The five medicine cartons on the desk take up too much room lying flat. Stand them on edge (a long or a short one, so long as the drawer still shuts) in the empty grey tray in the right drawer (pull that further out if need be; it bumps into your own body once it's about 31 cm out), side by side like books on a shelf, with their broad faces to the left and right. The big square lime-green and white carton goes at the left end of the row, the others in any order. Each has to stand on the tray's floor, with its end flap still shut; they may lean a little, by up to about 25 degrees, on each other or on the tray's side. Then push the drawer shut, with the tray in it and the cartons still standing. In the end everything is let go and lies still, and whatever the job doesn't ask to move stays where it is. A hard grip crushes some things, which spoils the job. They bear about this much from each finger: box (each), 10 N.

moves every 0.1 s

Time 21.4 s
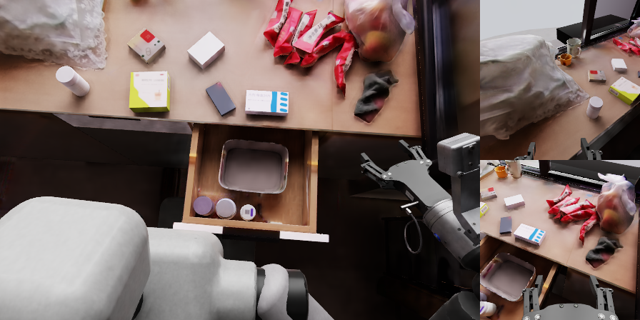C578 R567636284475559577595499531070e562646174 L334635327545558568583502444070e334615208

L513504501503503499460
L527507502507506497460
L543513502510509496460
L551516502511512496474
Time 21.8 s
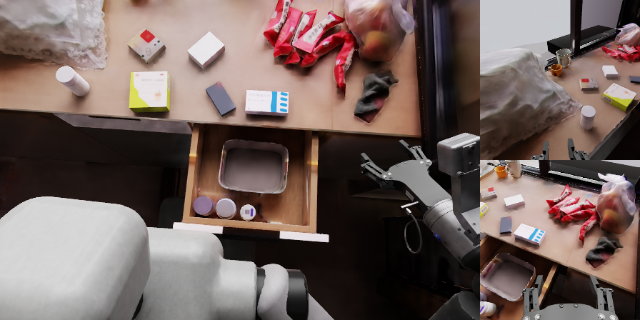C578 R567636284475559577595499531070e562646174 L347638329554547570577506436024e335617205

L559519501512516496486
L563520501513518496495
L566520500513521498500
L566519500512523500500
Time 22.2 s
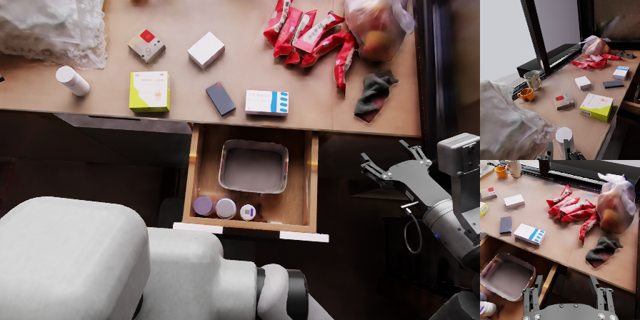C578 R567636284475559577595499531070e562646174 L372645329573532560557519420015e334620209

L565519499512526502500
L566518498511528503500
L565518497510529505500
L565517496510530507500
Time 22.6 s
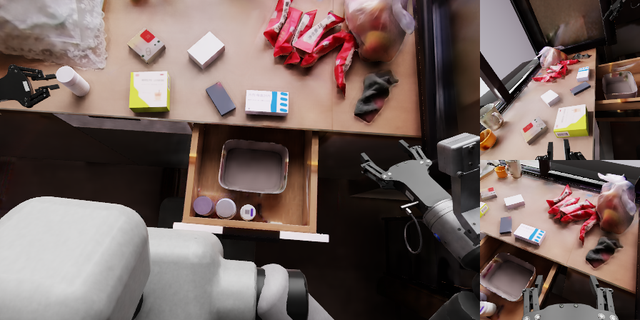C578 R567636284475559577595499531070e562646174 L399652328590530531519536409015e331623228

L564516496510529509500
L565516496510528510500
L565514496509526512500
L565513495508525513500
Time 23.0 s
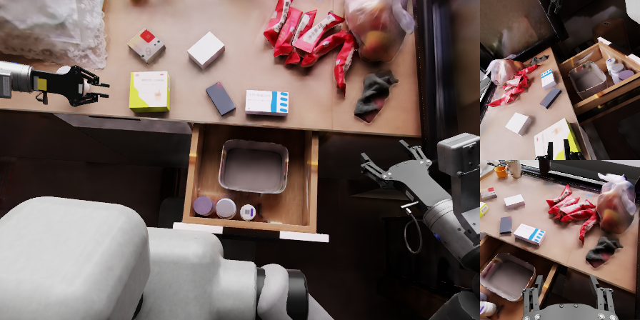C578 R567636284475559577595499531070e562646174 L425660326590544500477547415015e335626252

L565512495508523515500
L565514495507521517500
L565513494506518518500
L565514494505516519500e547481558
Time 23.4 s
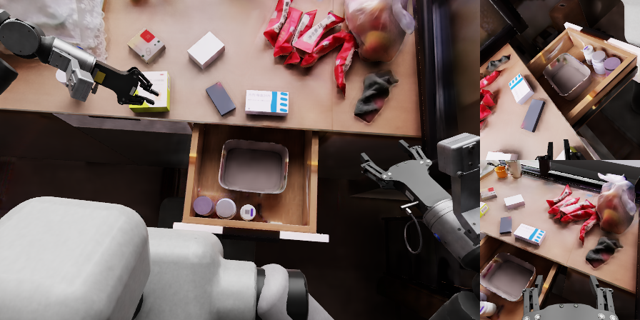C578 R567636284475559577595499531070e562646174 L451667324573566481443543430015e349625276

L564515493504515520500e557473555
L562517494504513522500
L560516494503511523500
L559516494502510523500
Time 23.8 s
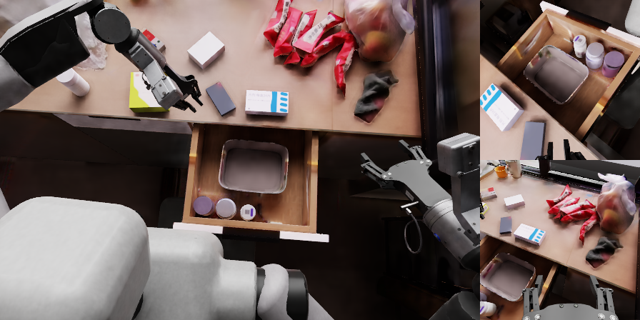C578 R567636284475559577595499531070e562646174 L475674322544586474421523443015e376615295

L553515495501508520500e587472521
L547514496500506518500e587469508
L533511500501505515500
L525508501501504511500
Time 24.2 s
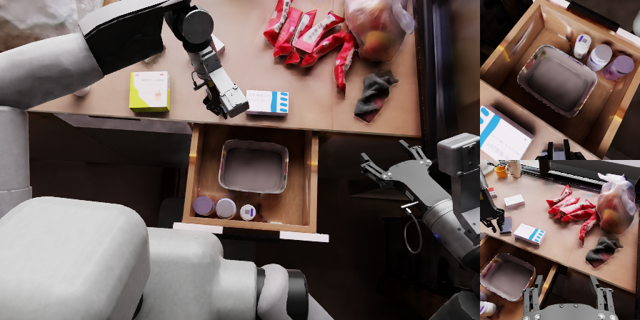C578 R567636284475559577595499531070e562646174 L493679319522593469413504450015e407606299

L511504503502501506500
L501502505503500503500
L498500503
hold
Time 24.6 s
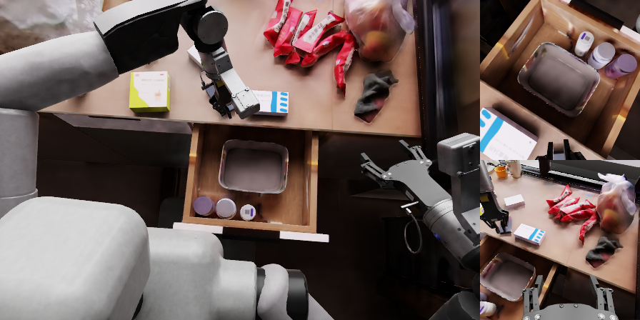C578 R567636284475559577595499531070e562646174 L494680320518594471413502451015e414602298

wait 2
L499508501
L500516501
L499521502
L498522502
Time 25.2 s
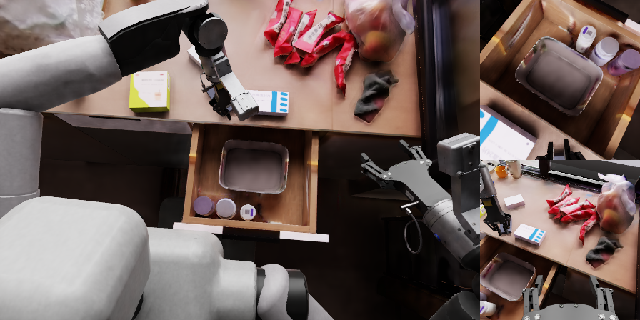C578 R567636284475559577595499531070e562646174 L494686321518594471413502451015e414604298

L497515507500498500500
L496508510500496500500
L495503516500491500500
L494501519500488500500e497498500
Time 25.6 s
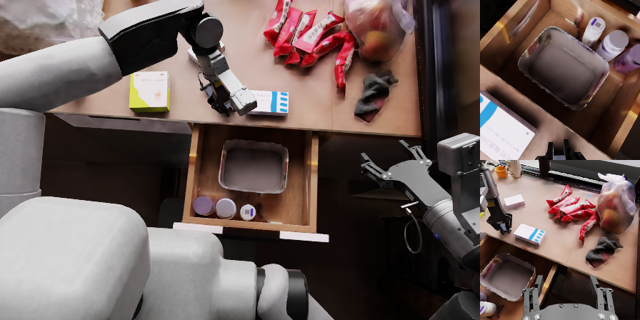C578 R567636284475559577595499531070e562646174 L492689325521594472417502444015e413606299

L494500519500487500500e496497500
L492500520500488501500
L493500516500490500500
L495501512500493500500
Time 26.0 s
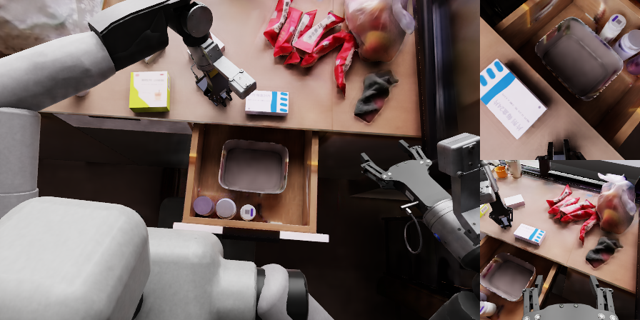C578 R567636284475559577595499531070e562646174 L490688333524594476427502432015e412606299

L497501505500497500500
hold
hold
hold
hold
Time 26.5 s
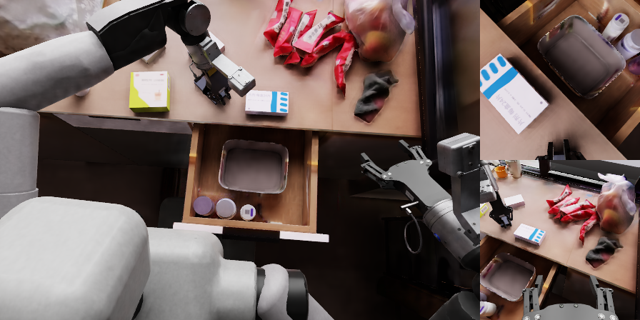C578 R567636284475559577595499531070e562646174 L489689333525594477428502431015e411606299

R490504507501497501488 L502496497
R480509514502493501488 L504491495
R468515523503489501492 L500479495500500497500
R461519528503487502500e508495506 L494470496499500495500
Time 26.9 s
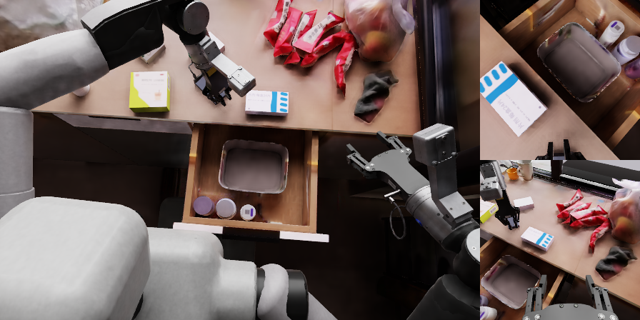C578 R558640292466555576591499541059e564648177 L489684331527593476428502430015e407603298

R454523532503485503500e511491509 L479459501499499490500
R453531532501485503500 L469454502500500487500
R450532532501485503500 L461453504500500484500
R450532531501487503500 L459456503499500482500
